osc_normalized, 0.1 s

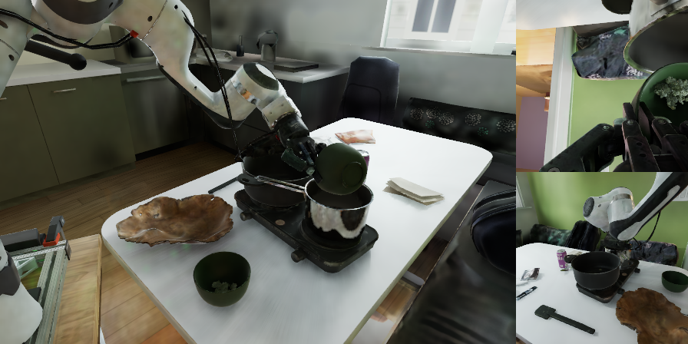R 666 23 229, 12 -85 -52, 98 17 -6, 10. Camera 296 -521 567, 33 83 -45, 93 -37 0

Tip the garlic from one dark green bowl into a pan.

[0.000, 0.012, -0.003, -0.053, -0.004, 0.000, 1.00]
